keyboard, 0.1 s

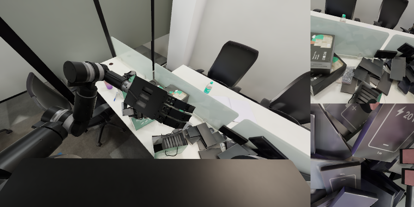R 582 778 -118, -23 75 62, 90 -8 43, 69, tips -36 89 160, 5 174 197, -23 183 161, -21 201 132. L 27 410 248, 18 82 -54, -98 11 -17, 103, tips -30 -94 162, 21 -203 203, 17 -228 178, 16 -246 146. Base. Camera 947, 0 81 59, 100 0 0

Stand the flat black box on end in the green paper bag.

R> a11 r17 w9 k1 q2 j1 x1 L> x1
